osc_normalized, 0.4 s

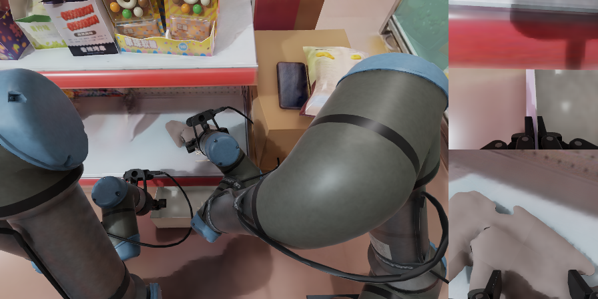R 561 50 198, 63 22 -74, 40 -91 7, 67. L 354 220 82, 21 -11 -97, 1 -99 11, 5. Camera 68 -21 945, 51 0 -86, -2 -100 -1

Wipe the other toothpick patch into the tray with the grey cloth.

[-0.149, 0.000, 0.001, 0.000, 0.000, 0.000, -0.51, 0.008, 0.003, 0.026, 0.005, -0.003, -0.001, 0.90]
